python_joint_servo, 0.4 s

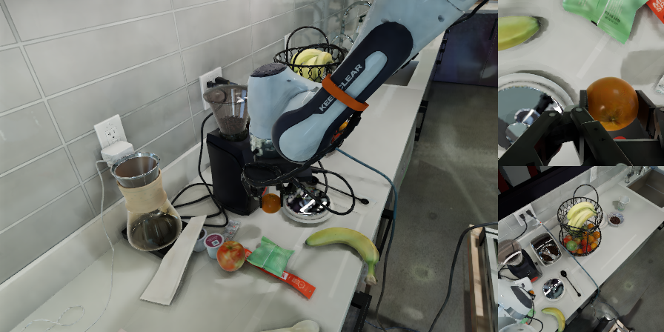R joints -1 18 0 -124 -8 145 66, 578 -18 100, 5 -8 -100, 87 49 0, 48. Camera 314 540 613, 42 -73 -54, -88 -46 -6
arm.servo_j([-0.020, 0.318, 0.008, -2.163, -0.131, 2.525, 1.149])
arm.gripper.move(0.048)

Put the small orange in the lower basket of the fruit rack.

arm.servo_j([-0.028, 0.319, 0.014, -2.163, -0.132, 2.525, 1.148])
